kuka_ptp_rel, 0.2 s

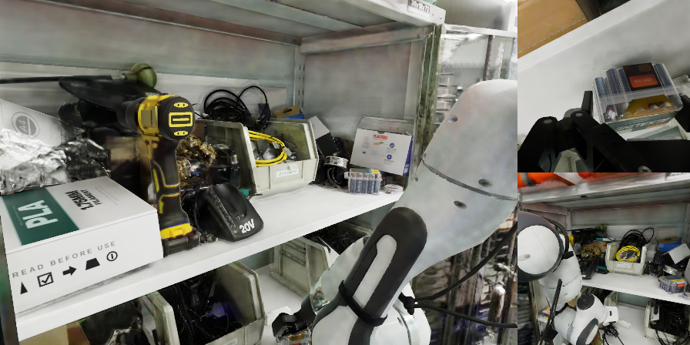R joints 4 46 2 -117 5 199 11, 700 75 43, 58 7 -81, 14 97 18, 71. Camera 165 446 536, 87 -45 -20, -46 -89 2

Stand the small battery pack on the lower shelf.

PTP_REL {A1 -0.01, A2 1.07, A3 -0.02, A4 1.04, A5 -0.16, A6 0.05, A7 -0.11}
GRIP(31.2)
